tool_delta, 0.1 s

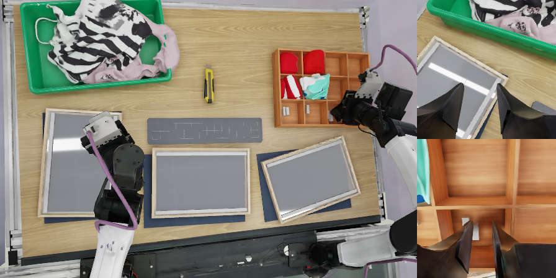R 581 835 156, -1 87 50, 100 0 2, 25. L -126 741 77, -45 42 79, 87 0 49, 41. Camera 864, 18 98 7, 98 -18 0

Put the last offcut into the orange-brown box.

R505501493500501500499 L500500500500500500506
